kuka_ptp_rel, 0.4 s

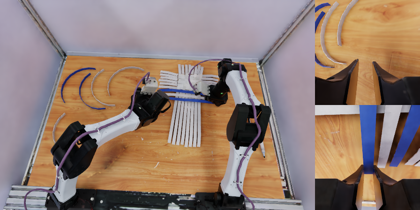R joints -3 136 115 -73 -8 -87, 441 -337 28, -6 14 -99, 99 -10 -7, 14. L joints -45 123 87 -16 -58 -18, 432 64 91, 82 37 -43, 17 -88 -45, 24. Camera 49 -48 855, 41 1 -91, 2 -100 0

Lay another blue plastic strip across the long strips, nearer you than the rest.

R: GRIP(0.0)
L: PTP_REL {A1 3.15, A2 5.30, A3 13.51, A4 -23.65, A5 3.60, A6 -24.64}
L: GRIP(24.3)
